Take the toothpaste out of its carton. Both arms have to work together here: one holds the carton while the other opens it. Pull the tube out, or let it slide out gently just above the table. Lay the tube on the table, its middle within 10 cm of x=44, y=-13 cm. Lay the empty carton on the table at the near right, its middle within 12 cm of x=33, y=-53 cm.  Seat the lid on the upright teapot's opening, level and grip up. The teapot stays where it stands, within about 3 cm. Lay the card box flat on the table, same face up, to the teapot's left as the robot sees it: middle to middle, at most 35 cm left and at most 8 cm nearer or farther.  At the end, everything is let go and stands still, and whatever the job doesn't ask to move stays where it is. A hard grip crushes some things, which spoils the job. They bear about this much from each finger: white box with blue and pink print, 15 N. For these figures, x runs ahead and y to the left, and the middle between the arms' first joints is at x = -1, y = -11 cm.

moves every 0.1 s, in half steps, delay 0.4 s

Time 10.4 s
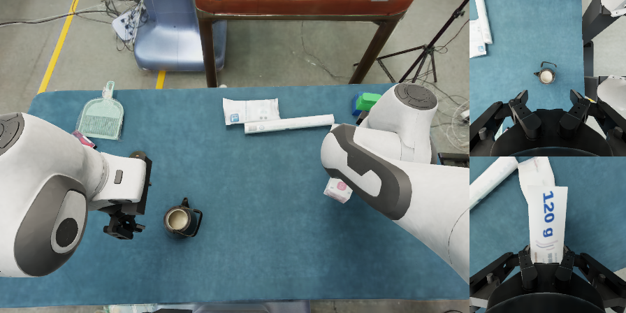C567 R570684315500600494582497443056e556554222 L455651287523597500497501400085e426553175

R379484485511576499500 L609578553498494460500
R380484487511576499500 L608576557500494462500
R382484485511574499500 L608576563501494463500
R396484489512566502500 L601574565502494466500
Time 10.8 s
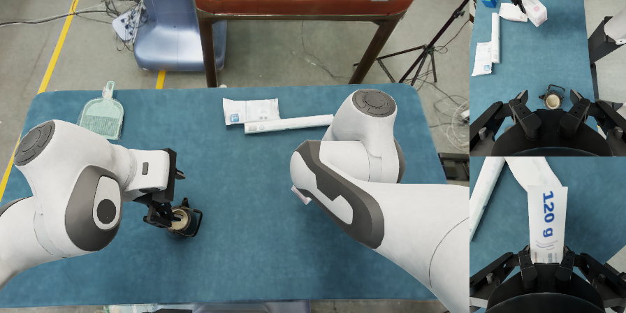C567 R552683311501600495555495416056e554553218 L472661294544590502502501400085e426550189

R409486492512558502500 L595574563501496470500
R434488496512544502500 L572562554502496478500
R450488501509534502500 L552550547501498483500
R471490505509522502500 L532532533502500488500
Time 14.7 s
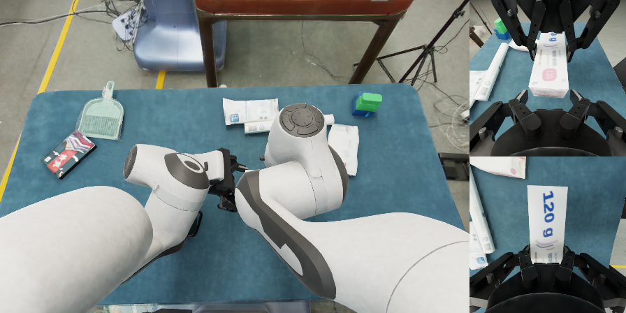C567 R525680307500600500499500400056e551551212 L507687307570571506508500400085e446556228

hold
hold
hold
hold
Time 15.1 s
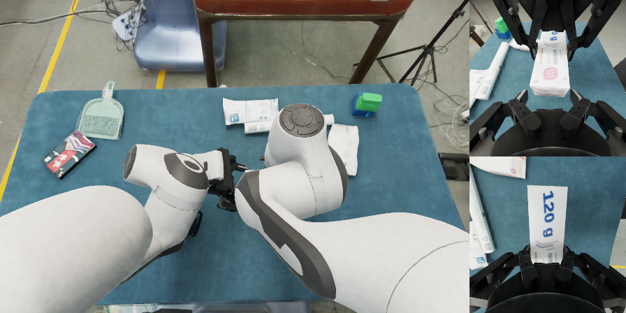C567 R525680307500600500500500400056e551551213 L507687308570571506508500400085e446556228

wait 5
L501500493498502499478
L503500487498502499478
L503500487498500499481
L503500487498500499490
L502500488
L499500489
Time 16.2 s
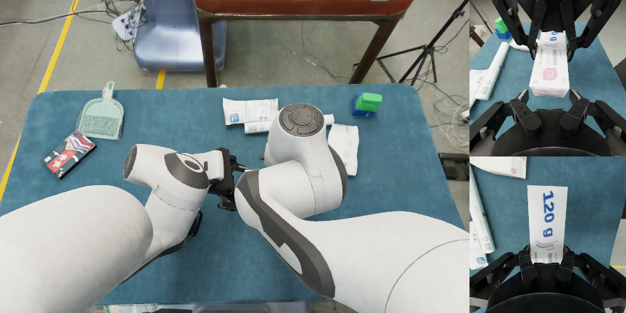C567 R525680307500600500500500400056e551552213 L507687308570571506508500400073e446556229

L497500490
L499498492
L499498492
L499496494
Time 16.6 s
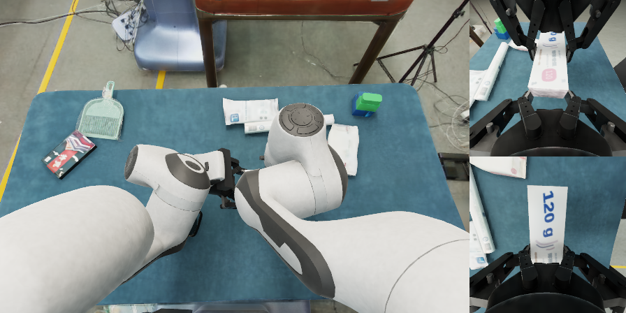C567 R525680307500600500500500400056e551552213 L508687307570571506508500400063e446556229

L499496494
L499496494
L501496496
L501496496
L501496496
L501496496
L501496496
L501496496
L502496497
L501498498
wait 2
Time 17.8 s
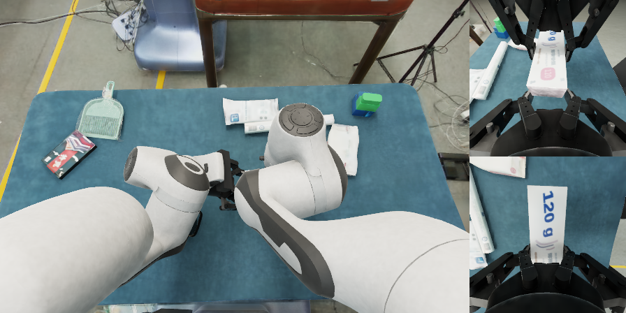C567 R525680307500600499500499400056e551552213 L507687306570571506508500400063e446556228

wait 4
L497498498
L494498498
L488498498
L481498498
L476496499
L468496498
L463492499
L458488498
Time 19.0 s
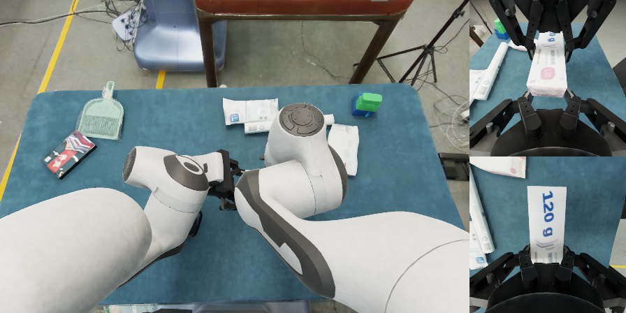C567 R525680307500600500500500400056e551552213 L507686306571570506508500400063e446556228

L458482498
L458476498
L461470497
L466466498
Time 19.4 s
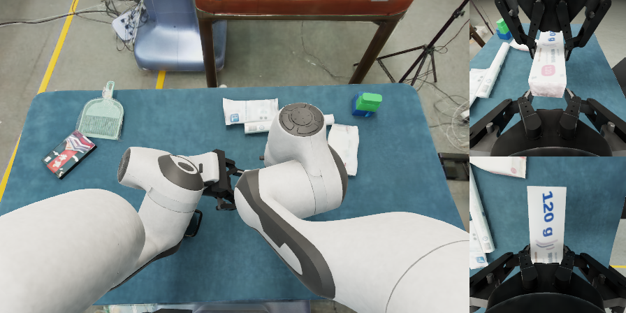C567 R524680307500600500500500400056e551551213 L504685306571570506509500400063e444555227

L471462498
L478460498
L484458498
L490458497
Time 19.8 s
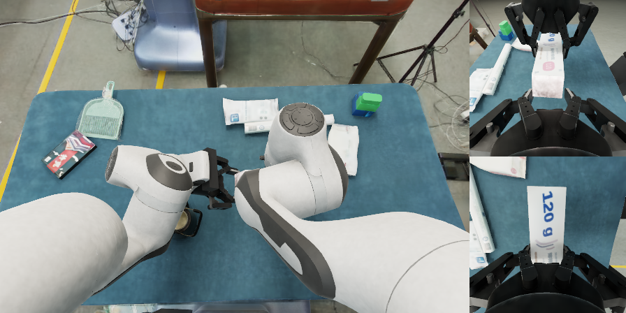C567 R525680307500600500500500400056e551551213 L500682306572570507508501400063e441554223

L497460498
L501464498495500503500
L505470497495500503500
L507476498496500505500
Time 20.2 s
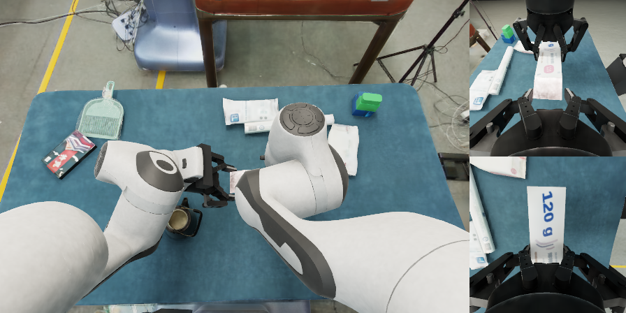C567 R525680307500600500500500400056e551551213 L498676306572569507508502400063e438552219

L505488497495500506500
L502496497495500506500
L500504497495498506500
L497506498495498506500
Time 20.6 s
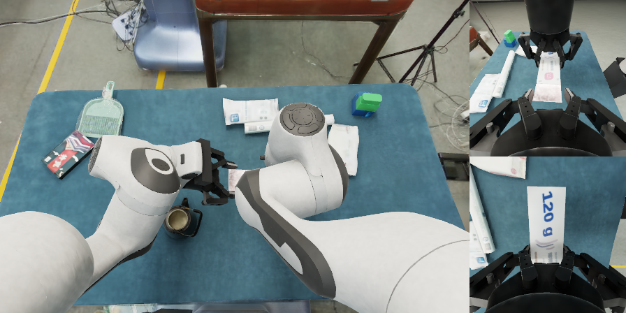C567 R525680307500600500500500400056e551551213 L499670307572569507507502400063e436551216

L497508498494498508500
L497508498495498506500
L498506499495498506500
L499506502
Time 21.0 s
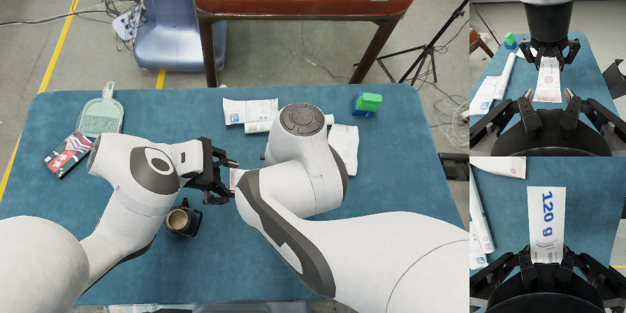C567 R525680307500600500500500400056e551552213 L500669306573569507507502400063e436551214

R500498503 L499506502
R499498504 L499506502
R499498504 L499506502
R499498504 L499506502499500504515
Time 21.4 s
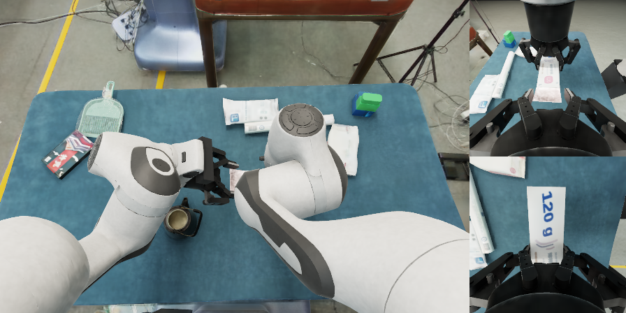C567 R525680307500600499500499400056e550552213 L499669306572569506508500400063e436551214

R499498504 L499506502499500504515
R499498504 L498504503499500504513
L495502509
L494500513
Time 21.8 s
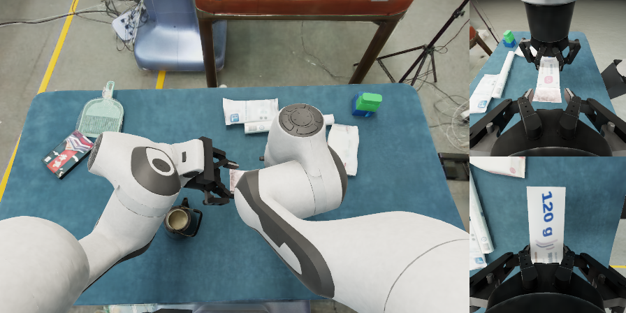C567 R525680307500600499500499400056e550552213 L500669306572570505507500400065e436551214

L494500513
L494500513
L496500512
L497500510
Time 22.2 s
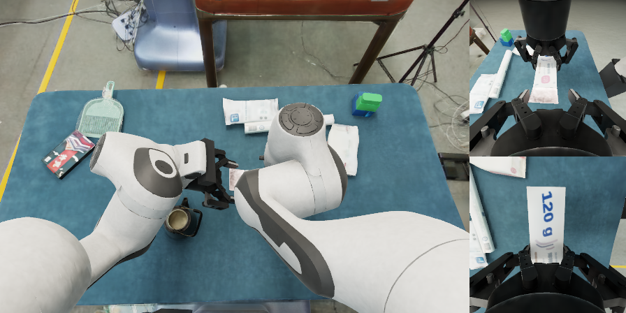C567 R524680307500600499500499400056e550552213 L500670305571570504507499400078e436551214

R502502497 L498500509
R501502496 L499500507
L485496506
L471494505
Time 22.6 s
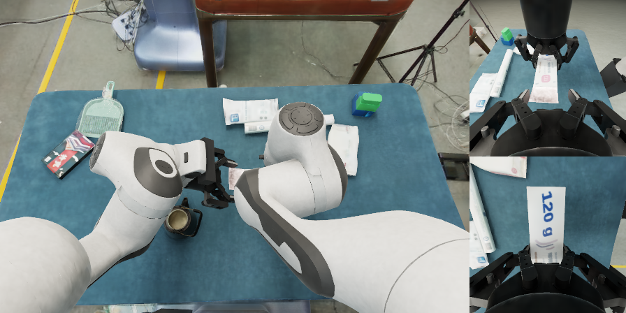C567 R524680308500600500499500400056e550552213 L499670305570571505507500400078e436551214

L441488507500498500500
L417480508497494500500
R491510495500504497500 L399482517489480504500
R482522494499506492500 L389488521483466509500
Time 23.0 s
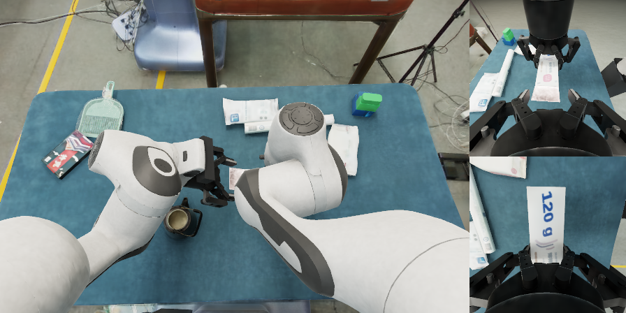C567 R525680308500600500499500400056e550552213 L498669306570572505508500400078e435551214

R462548490498514483500 L389496524476454514500
R444570486499520476500 L389506527475448519500
R432584489498522470500 L391510531474444520500
R428590494497522465500 L391514534474442520500
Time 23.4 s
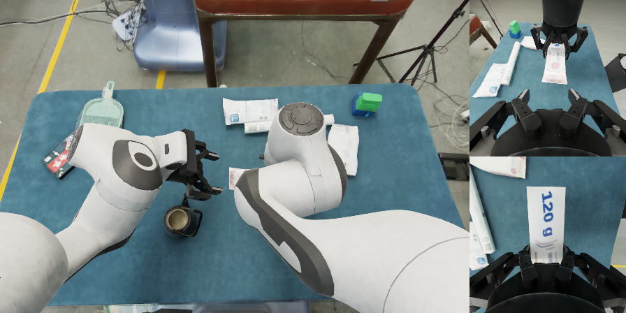C567 R524681307500600499497499400056e549552214 L484669312566575509517498401078e433550213

R443578504497516462500 L389514537474440520500
R463564511495510458500 L388514541474440523500
R482540513494506457500 L388520544474440523500
R491520518494504457500 L390530548471440523500
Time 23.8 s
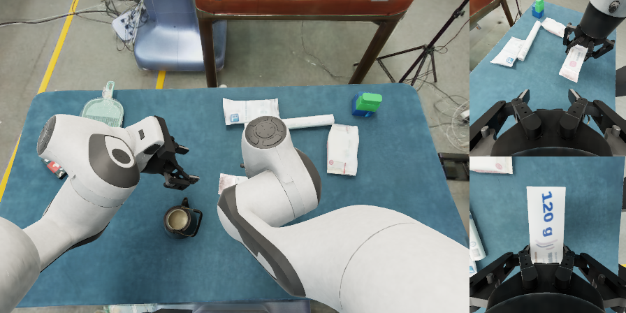C567 R516691303512599497487499401056e543555220 L466670318553583516544489411078e431550213

R495502519494502462500 L393546548471440523500
R496490518495500468500 L395558549471440523500
R499484514495500471500 L399574547470440525500
R501480511495500471500 L404586544470440525500
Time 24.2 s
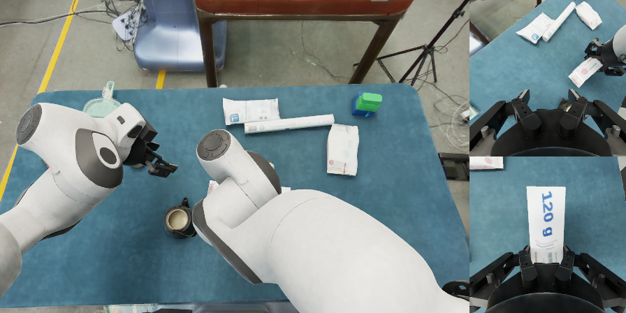C567 R510700303530595494482499402056e534560228 L449671324536591519570487430078e431551215

R501480511495500471500 L410596543470440525500
R500482510495500471500 L414602541470440525500
R500484510497498472500 L425596537474448523500
R500484510497498475500 L434586532477454520500
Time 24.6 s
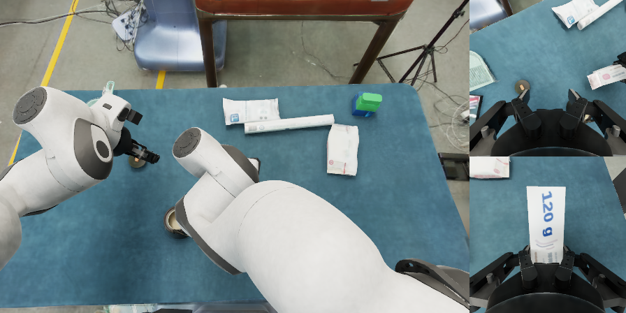C567 R508699304541591491482499402056e529564231 L434678329519597514590489457078e431553224

R501488508498498480500 L453566524482466516500
R504488508500500484500 L468546518486476512500
R509490507499500489500 L483526509489486507500
R511490506500500490500 L490514503490494503500
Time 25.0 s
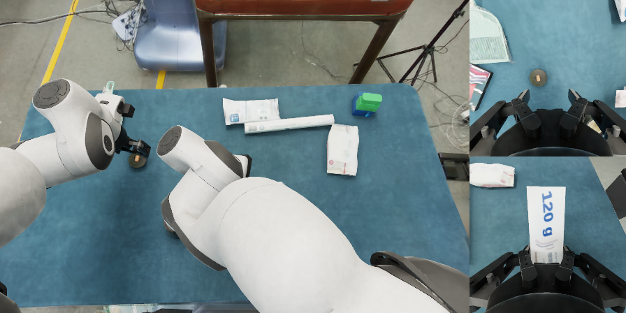C567 R507697304550586490482499402056e525566233 L422690334505600506599496485078e433558236

R511490506500500490500 L494506498492498501500
R512488504499500492500 L495504496493500502500
R508490503498500493500 L497504495494500501500
R503494502 L498506493494500501500
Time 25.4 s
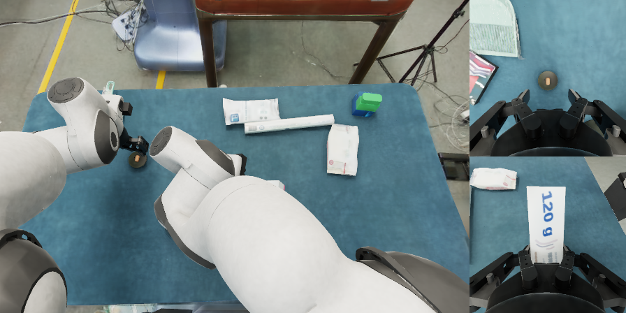C567 R506697305553584490482499402056e524567234 L419696337500600503600500495078e435562243

L498506493
L500504497
hold
hold
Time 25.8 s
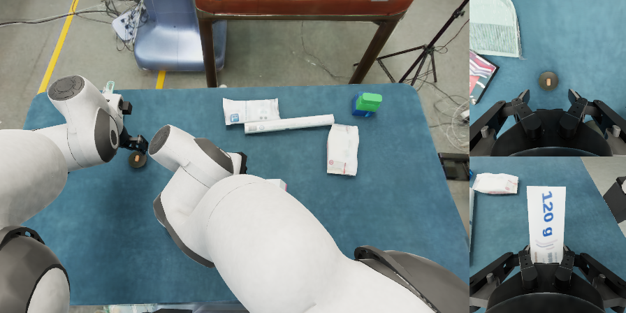C567 R508696305556582489481499402056e523568234 L418696337500600502600500495078e435563244

hold
hold
hold
hold
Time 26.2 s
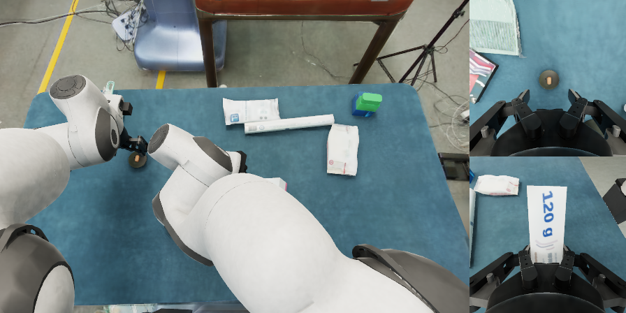C567 R508696305556582489481499402056e523568234 L418696336500600500600500495078e436563244

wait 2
R515502497502500501500 L501500498500500500460
R529502495502500504500 L501500498500500500460
R549504490502500507500 L501500498500500500460
R562504486503500510500 L501500498500500500465
R579502481504498511500 L501500498500500500474
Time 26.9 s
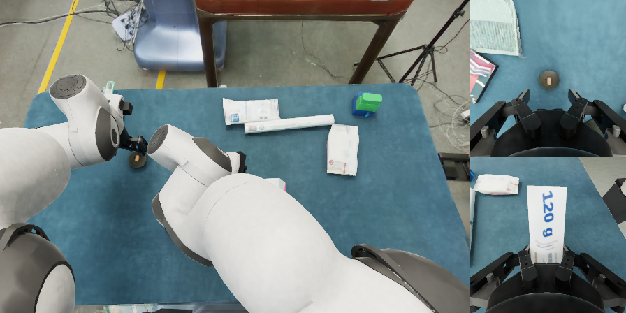C567 R507696305556582489482499402056e523568234 L418696336500600500600500495075e436563244

R590498477504498514500 L501500498500500500483
R598498473503496515500 L501500498500500500492
R600498470503496515500
R603498467503496515500
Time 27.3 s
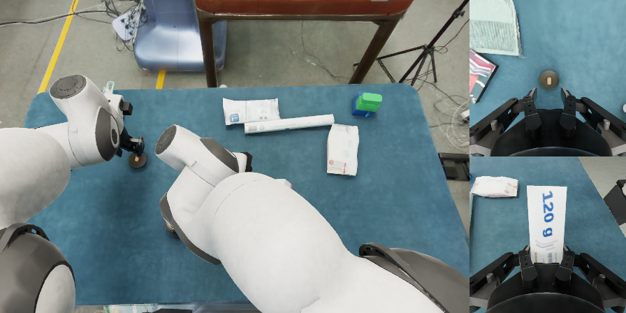C567 R514697305556582488480499402056e526567234 L418696336500600500600500495040e436563244

R601498466502496517500
R600500464502494517500
R599500466504494518500
R605500461504494521500
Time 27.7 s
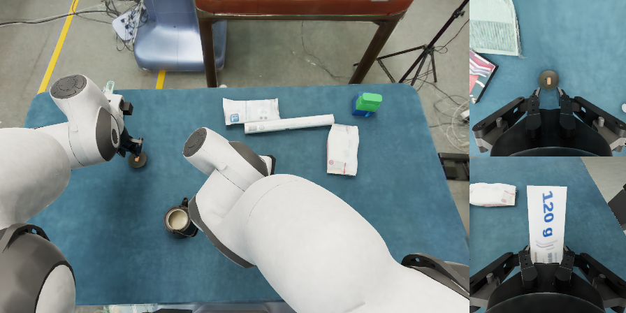C567 R528698303554584489480500402056e532563232 L418696336500600500600500495032e436563244

R610502457506496525500
R626502444508496535500
R638502433509496543500
R646500422511496550500
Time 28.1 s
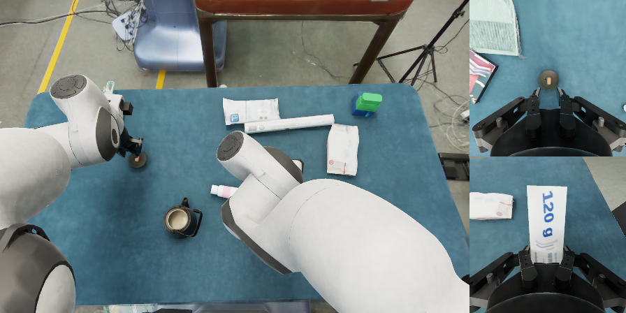C567 R543698301550586489480499402056e540559229 L418696336500600500600500495032e436563244

R647496418513496554500
R640494417515496555500 L500512503
R632494418515498555500 L501526508
R612508430516498551500 L502546514500502500500
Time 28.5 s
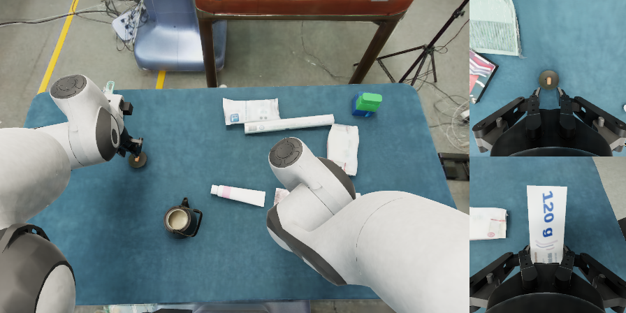C567 R565700295538592491480498402056e550555223 L418696336500600500600500495032e436563244

R597520442516498544500 L502564520501504498500
R555542462515496530500 L501564524503506500500
R526560480512496514500 L502560527503508500500
R507560491508498503500 L497548526503506500500
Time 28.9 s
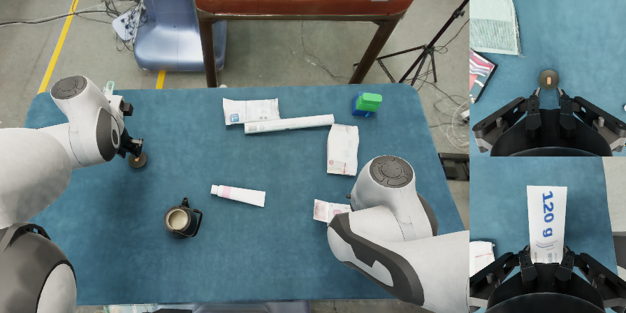C567 R589701284513599493480496402056e561553217 L418698336500600499600500496032e436564246

R501556493 L497538526504506498500
R505538494 L496526525507506498500
R511520496 L497516523507506498500
R516508500505500497500 L498510522507504498500
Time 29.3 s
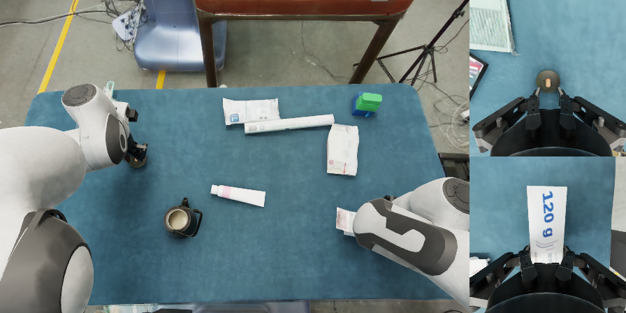C567 R596706281499600498482498402056e563554219 L419706335499600497600501495032e438567250

R517500501507502498500 L498506522504504498500
R516500500507502498500 L499506520504504498500
R514502498507502498500 L499506520504504498500
R511502496 L499506517504504498500
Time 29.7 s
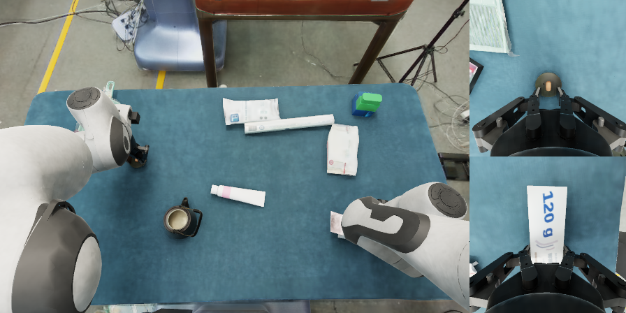C567 R594710280500600497483497402056e561556225 L418709336499600498600501495032e438569252

R505502494 L498506512
R499502494 L498504506
R497500495
R495500496
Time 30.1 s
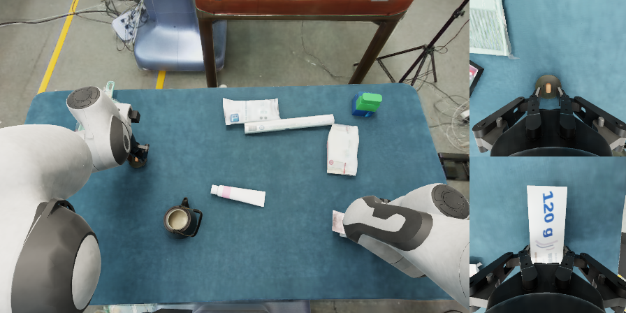C567 R596710280500600499482499402056e561556225 L418709338500600499600500494032e438570252

R495500496
R495500496
R495500496
R495500496
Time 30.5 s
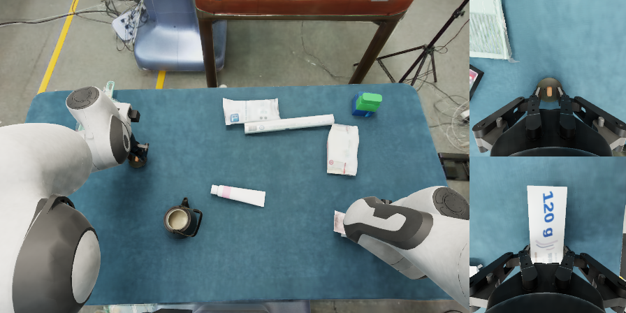C567 R597711280501600500482500402056e562556226 L418710339500600500600500493032e437570253

R495498496
R495498496
R495498496
R497498498
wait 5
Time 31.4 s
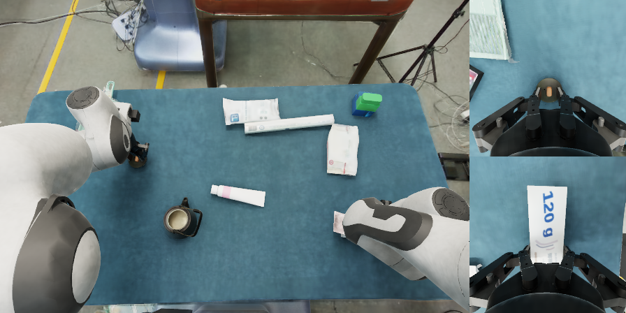C567 R596711279501600500482500402056e562556225 L418710339500600500600500493032e437570253

hold
R500498503500500500524 L501498498500500500468
R500498503500500500524 L501498498500500500468
R500498503500500500522 L501498498500500500471
R500498503500500500512 L501498498500500500480
L501498498500500500488
L501498498500500500490
L501498498500500500490
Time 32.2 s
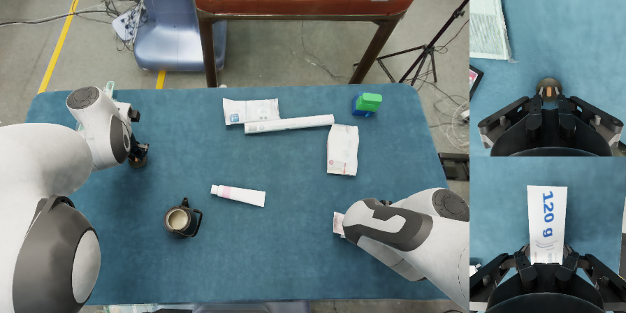C567 R596711279501600500482500402077e562556225 L418710339500600500600500493011e437570253

L501498498500500500490
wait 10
R502484501 L501484496
R500466500 L505468491
R497428500 L513430477
R494396501 L520396465
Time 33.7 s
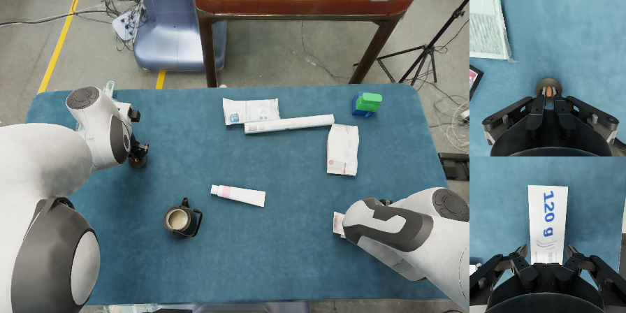C567 R596710280501600500482500402080e562555224 L418709339500600500600500493010e437570253

R485364496 L538384433
R476342491506502505500 L553382404
R470342489506502505500 L573410369
R468350485506502505500 L586436344
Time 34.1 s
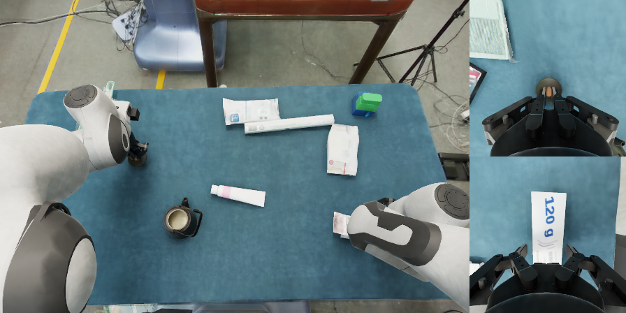C567 R597704280503600497483498401080e564553215 L420703338500600501600500493010e437566247

R473384486508502503500 L593458328
R479418488507500501500 L592468326
R486456492 L592476330
R489482494 L591480337
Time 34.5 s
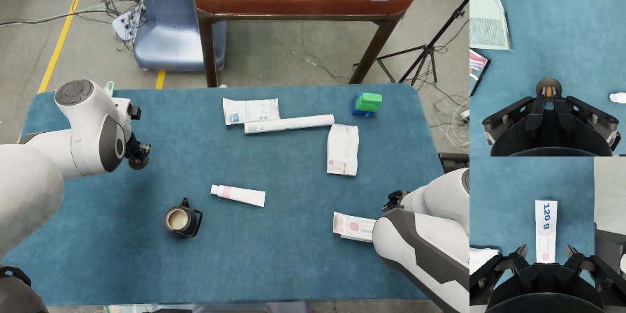C567 R595683279501600497482497402080e568550192 L430689325501600501600499493010e435556231

R492498494 L582488358
R494504495 L571492375506500502490
R495504496 L550494412506498502490
L532496441508498503490
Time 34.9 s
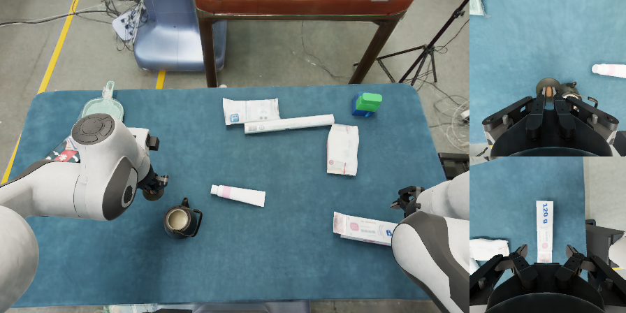C567 R593672278500600500482500402080e569552178 L445687300501600497600499493010e430550213

L514494473508498503490
R499500504 L503494492508500503490
R499500504 L499492504505500504490
R499500504 L497492510505500504490
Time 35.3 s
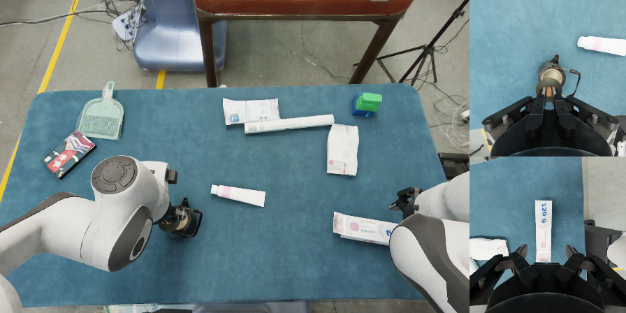C567 R592673277501600499482499402080e568552177 L455687283502600497600498493010e426549200

R499500504 L497494510505500504490
L497494510503500505490
L497494510
L497496508
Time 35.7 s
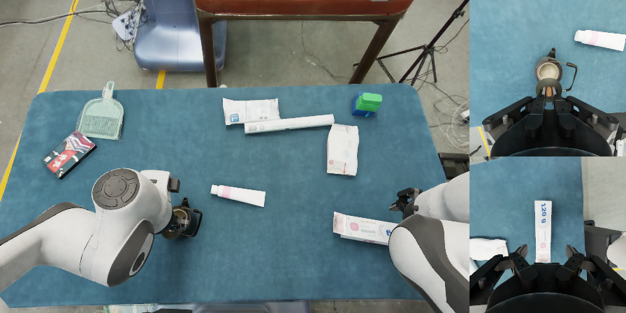C567 R592673277501600499482499402080e568552177 L456687281502600498600498493010e425549197

L497496508
L496498505
L496498505
L498500503
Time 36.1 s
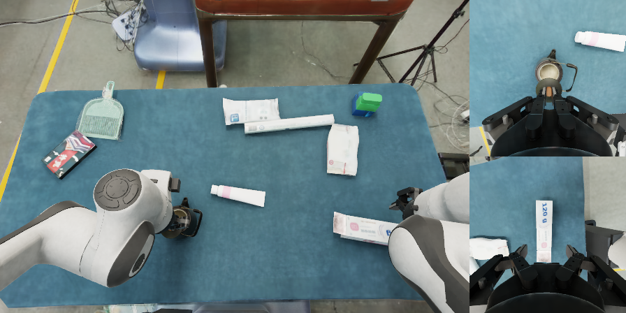C567 R592673277501600500482500402080e568552177 L456686281500600499600499493010e425549197

hold
hold
hold
hold
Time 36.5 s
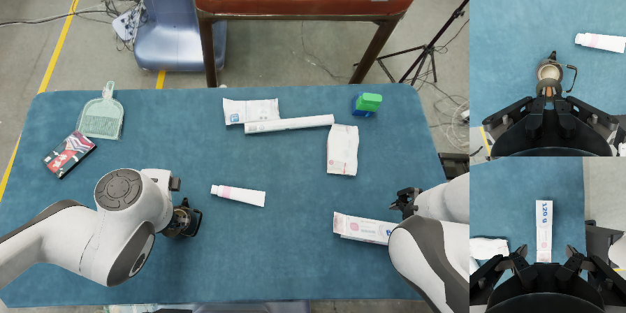C567 R592673277501600500482500402080e568552177 L455686282500600500600500493010e425549197

L501512511
L503522525
L507536536
L510550546
L509556537
L509556527
L508552516
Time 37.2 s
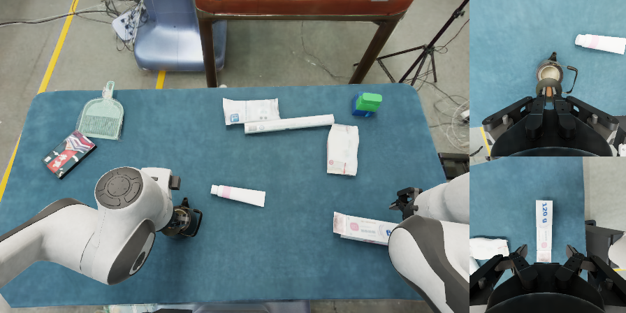C567 R592673277501600500482500402080e568552177 L455686284500600500600500493010e427549199

L508546512
L509542507
L509538507
L509528507
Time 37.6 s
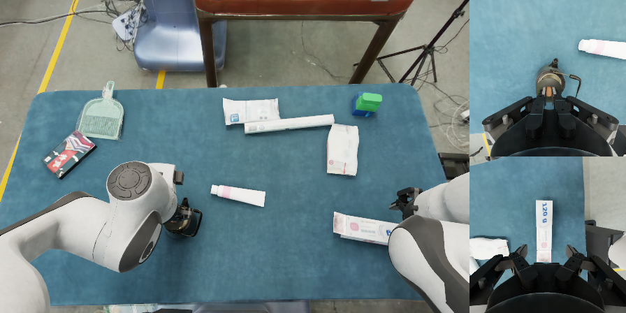C567 R592673277501600500482500402080e568552177 L455693287498600500600502494010e431550208

L508520506
L508512506
L508510503
L509508505
